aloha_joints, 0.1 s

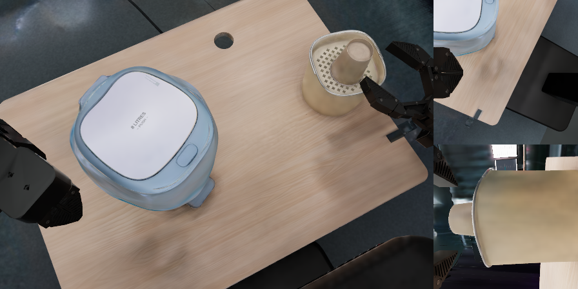R joints -7 -77 86 -80 101 84 -10, 369 -411 179, 90 42 9, -42 91 0, 90. L joints -137 51 -131 -115 33 -12 -79, 318 163 324, -21 -11 -97, -45 89 0, 0. Camera 157 30 835, 29 -15 -95, -45 -89 0
[-2.385, 0.883, -2.284, -2.014, 0.577, -0.216, -1.387, 0.00, -0.126, -1.347, 1.493, -1.388, 1.764, 1.467, -0.178, 0.84]

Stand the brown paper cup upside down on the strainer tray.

[-2.385, 0.883, -2.284, -2.014, 0.577, -0.216, -1.387, 0.00, 0.002, -1.410, 1.437, -1.436, 1.751, 1.533, -0.197, 0.83]
